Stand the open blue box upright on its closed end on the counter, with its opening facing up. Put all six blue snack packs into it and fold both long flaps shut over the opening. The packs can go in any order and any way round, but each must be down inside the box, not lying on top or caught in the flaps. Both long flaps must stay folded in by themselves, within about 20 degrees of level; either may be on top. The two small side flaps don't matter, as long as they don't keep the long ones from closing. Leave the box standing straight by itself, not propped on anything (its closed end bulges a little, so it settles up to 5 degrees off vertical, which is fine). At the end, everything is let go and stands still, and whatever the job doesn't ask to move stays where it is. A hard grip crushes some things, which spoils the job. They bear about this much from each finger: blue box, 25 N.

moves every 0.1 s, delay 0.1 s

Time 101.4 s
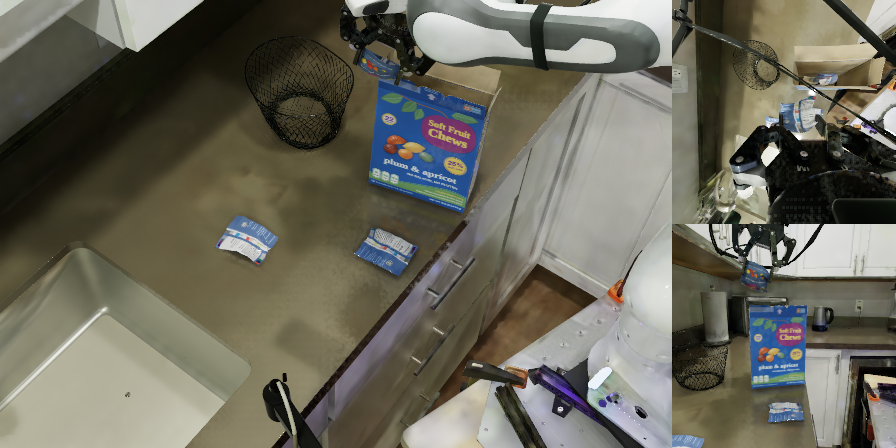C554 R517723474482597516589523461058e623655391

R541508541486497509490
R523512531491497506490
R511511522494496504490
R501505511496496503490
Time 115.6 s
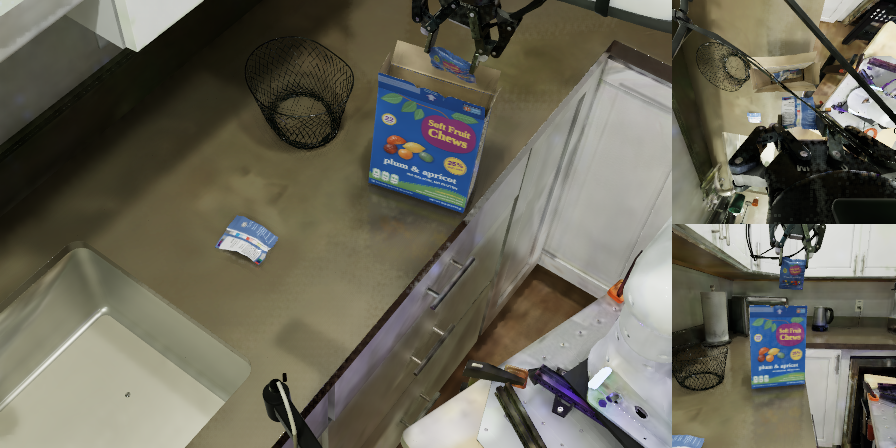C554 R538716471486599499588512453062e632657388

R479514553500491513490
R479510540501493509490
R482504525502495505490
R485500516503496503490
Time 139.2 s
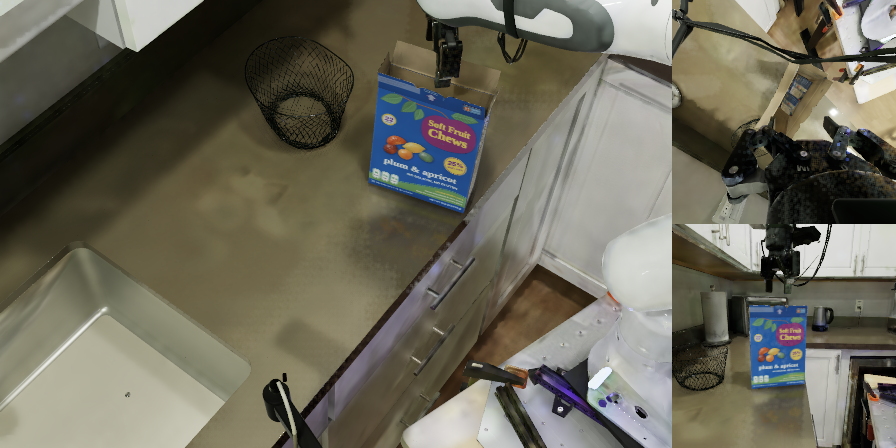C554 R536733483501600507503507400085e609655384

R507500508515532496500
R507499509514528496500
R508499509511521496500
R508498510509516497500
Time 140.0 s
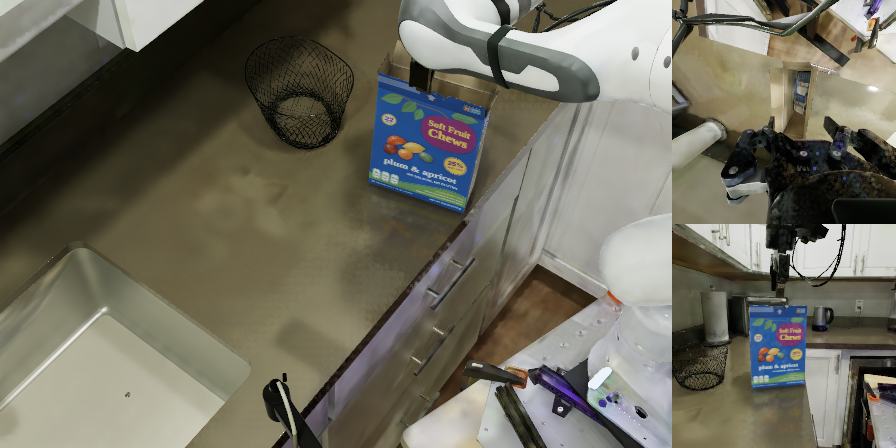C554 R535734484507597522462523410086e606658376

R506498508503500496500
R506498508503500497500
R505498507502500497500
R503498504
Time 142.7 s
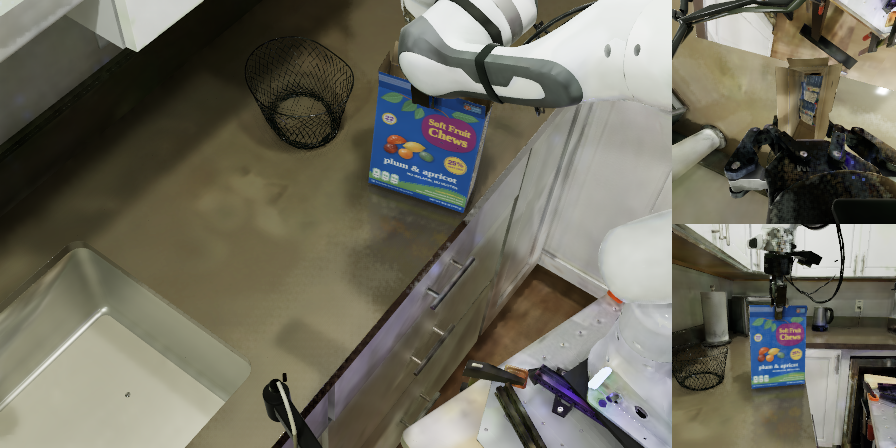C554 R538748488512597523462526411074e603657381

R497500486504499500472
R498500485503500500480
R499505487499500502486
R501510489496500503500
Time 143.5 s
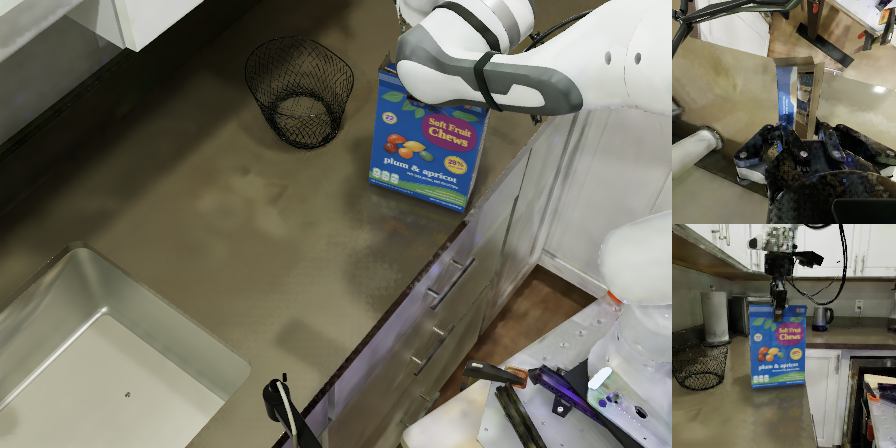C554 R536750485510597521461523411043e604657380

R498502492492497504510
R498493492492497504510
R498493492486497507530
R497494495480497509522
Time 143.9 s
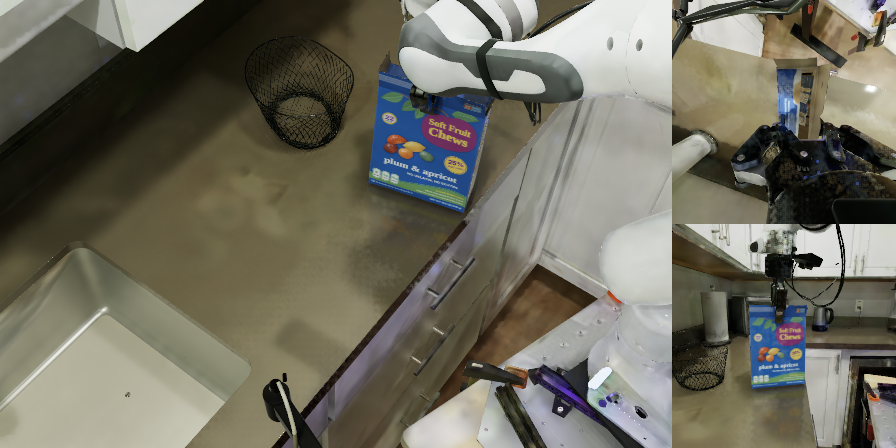C554 R537750485508598516460518410054e604656383

R496500496475497511534
R495506497473497513525
R492510496472497513515
R490511494473497513507
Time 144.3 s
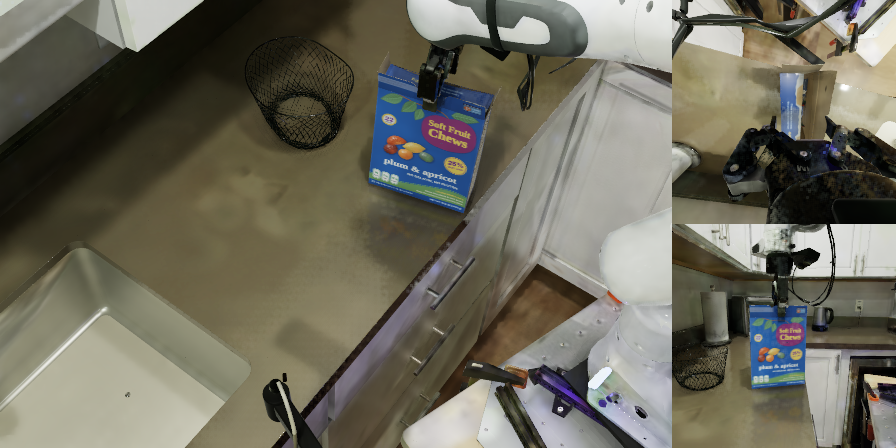C554 R539749485500600497459497409084e605655390

R489503493472497513495
R489494494471498514495
R491490498477498512485
R493490504483498510489
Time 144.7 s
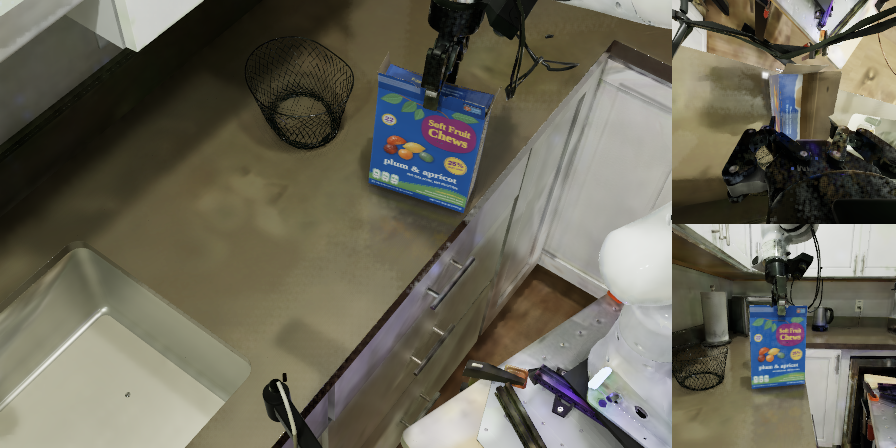C554 R538751484490595472460470413082e604653403

R495493507489497508478
R496495506492497506487
R497496506494498505475
R497497506495498505485
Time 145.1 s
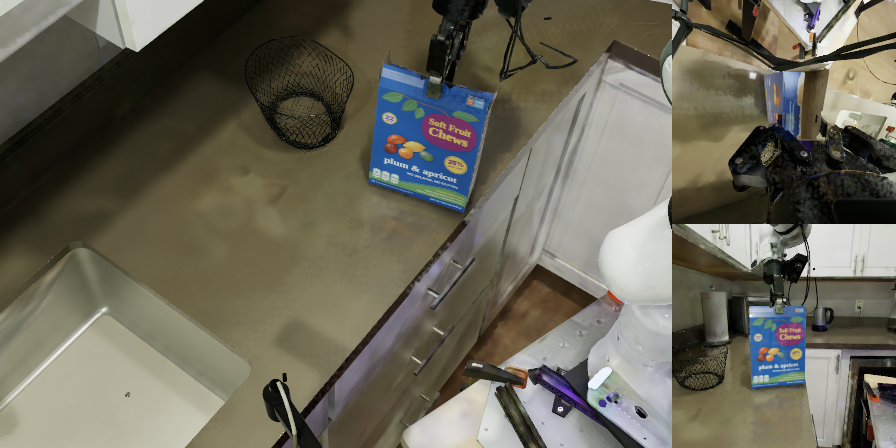C554 R539749487486592463462460416060e603654410

R498501504499498503485
R498506502503498502493
R498509499506498500500
R498512499509498499500
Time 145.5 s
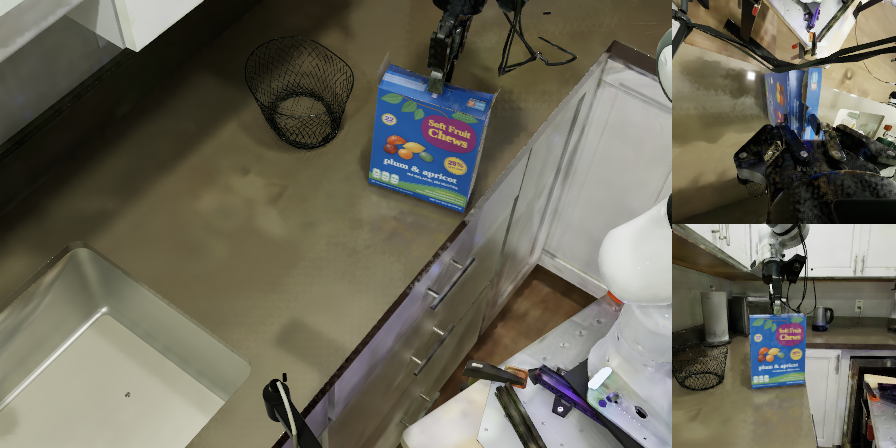C554 R539749489486591462462460417044e603654412

R499512497509498499500
R500511496508499499500
R502508495506499499500
R502506495504500499500
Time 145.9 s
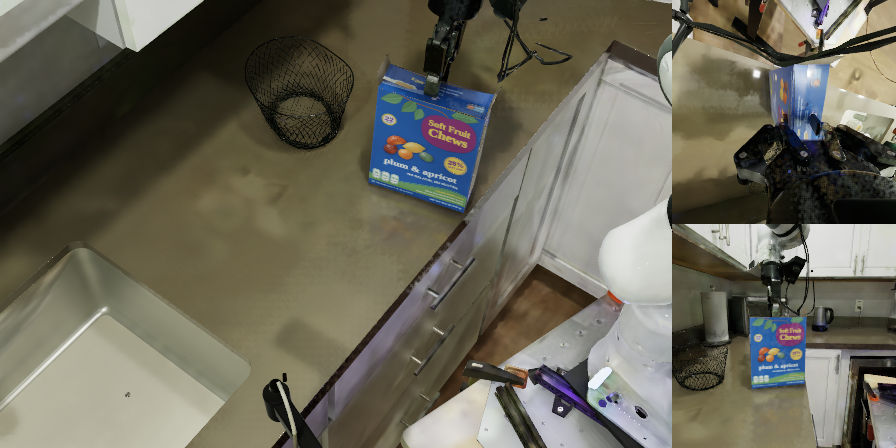C554 R537751489487594467463465414044e603654411

R503506495503500499500
R502506496
R502506496
R502506496
R502506495
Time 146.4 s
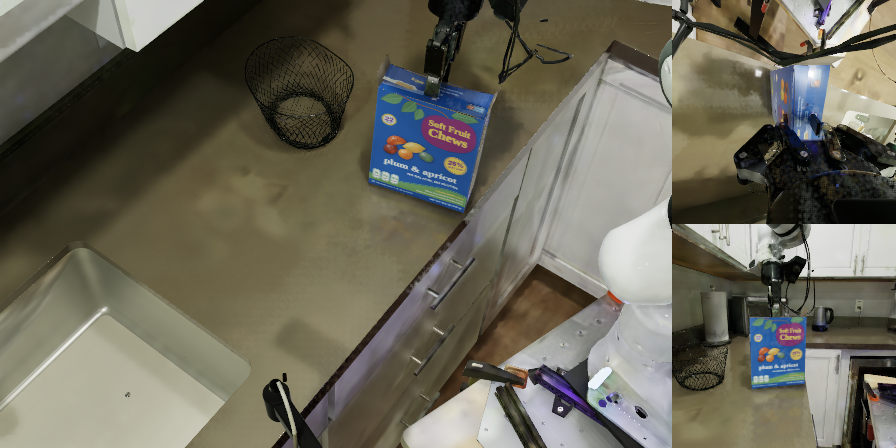C554 R538751489488594468463466413044e603654410

R502506496
R502506497
R503506499
R503506500
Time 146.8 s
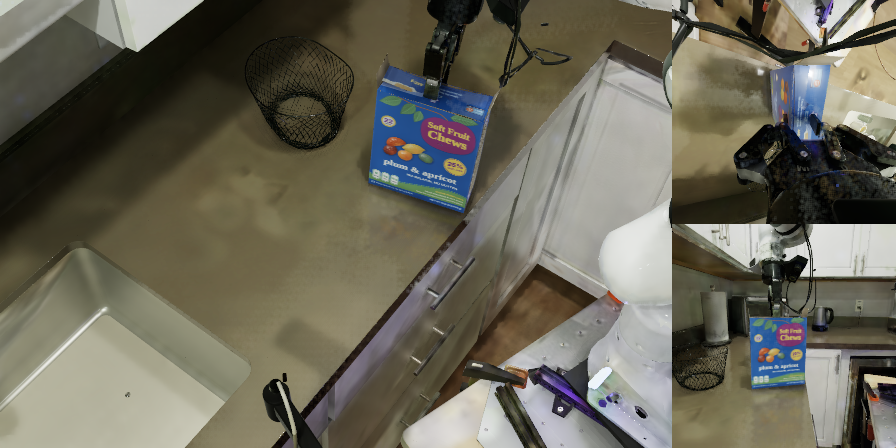C554 R537751488488595471463468413044e603654408

R503506500
R503506500
R503501499501500500508
R503497498502500499508
R505485496505500498525
R505471495508500497519
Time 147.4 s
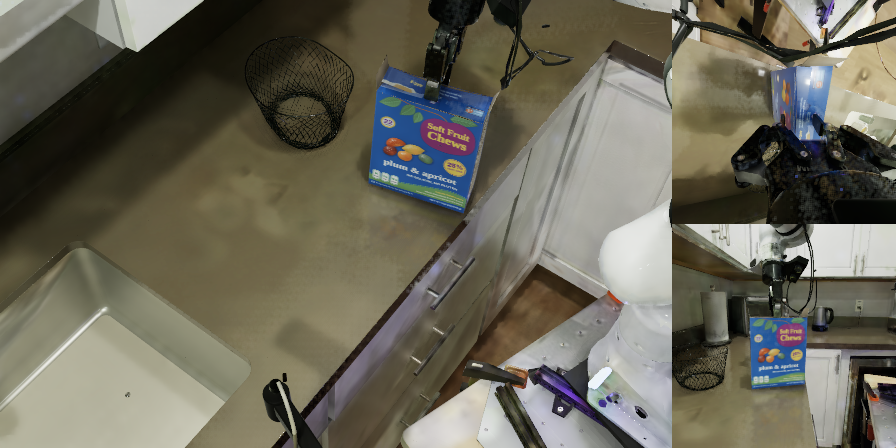C554 R538751488489595471463469412054e604654406

R514455491511500496525
R523443487513500495516
R529441482512500495514
R532443480511500495506
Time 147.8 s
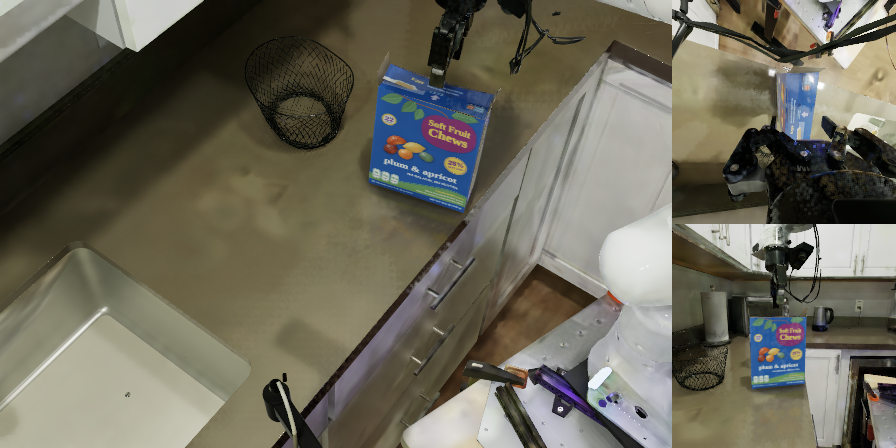C554 R541741488492598483462481409081e606654397

R528457482508500496507
R522469486505500497500
R514483490
R509492493
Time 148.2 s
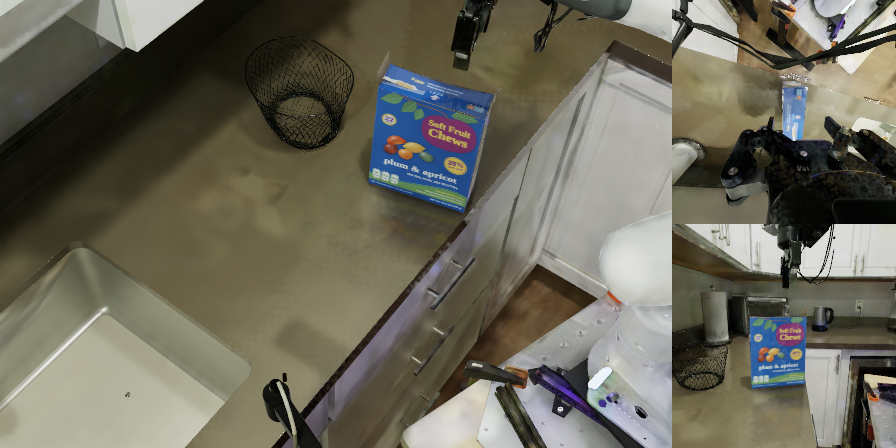C554 R547728484496600494462493408088e609655384

R505497495497500499500
R504498496497500499500
R503497497497500499500
R502496497497500500500
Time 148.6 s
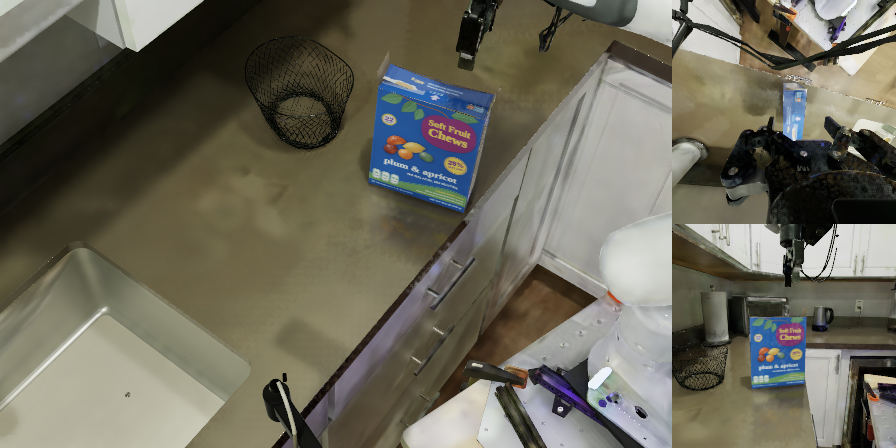C554 R549727484497600495461494408088e610656382

R501496497
R500496499
R498496500
R497497500
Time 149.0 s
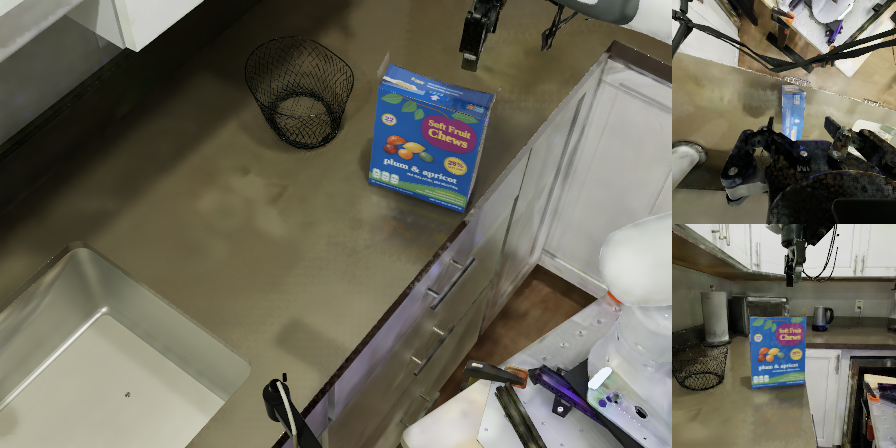C554 R550727483497600493461493408088e610656382

R497498500
R498500501
R498501501
R498501501
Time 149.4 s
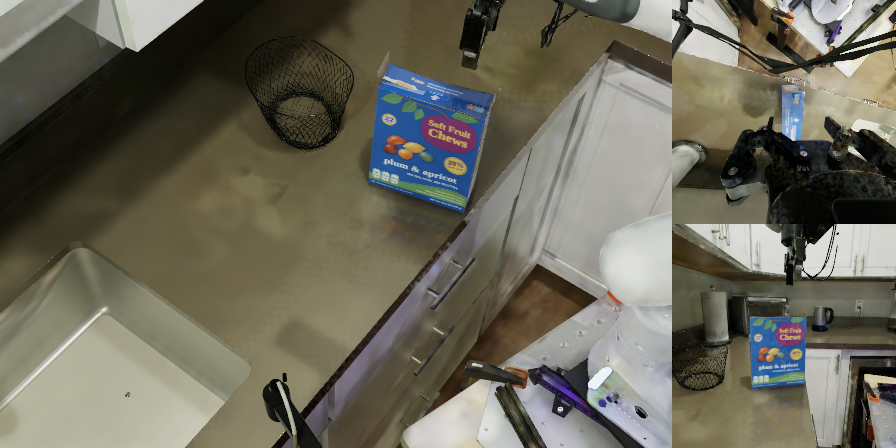C554 R550726483497600493461492408088e610656382

hold
hold
hold
hold
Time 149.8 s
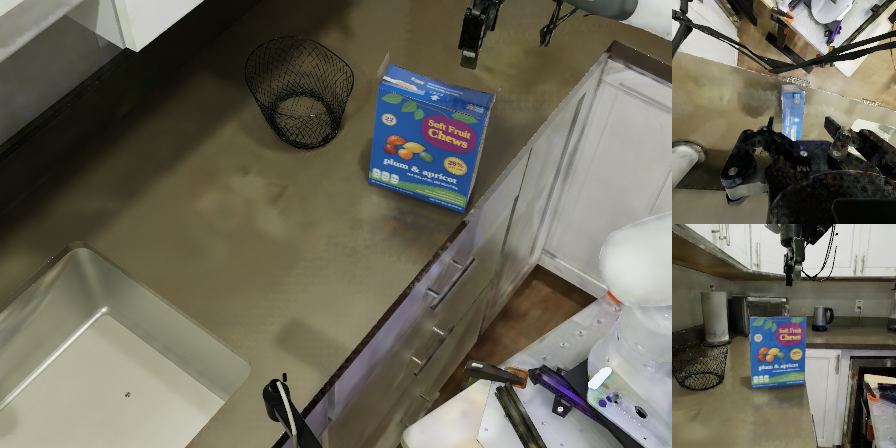C554 R549726483497600492461492408088e609656383

hold
hold
hold
hold
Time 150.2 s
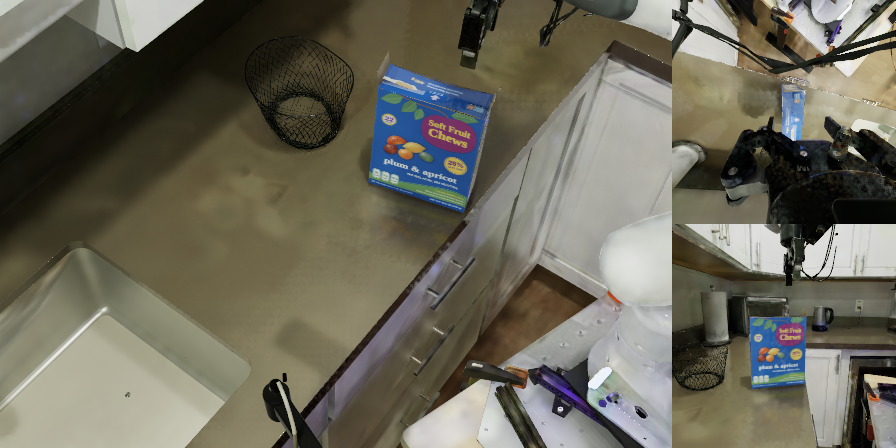C554 R549726483497600492461492408088e609656383

hold
hold
hold
hold
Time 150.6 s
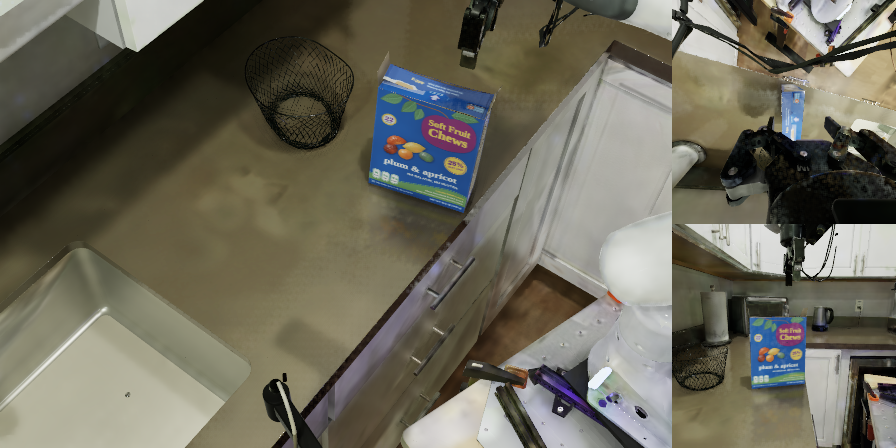C554 R549726483497600492461492408088e609656383

hold
hold
hold
hold
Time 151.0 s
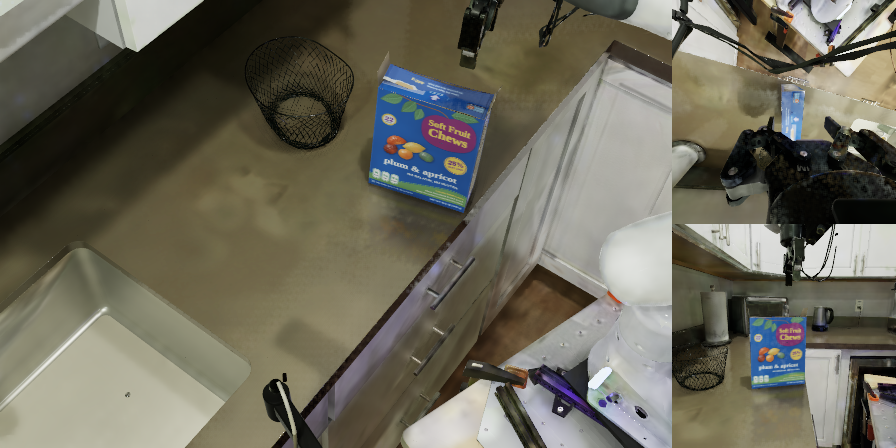C554 R549726483497600492461492408088e609656383

done
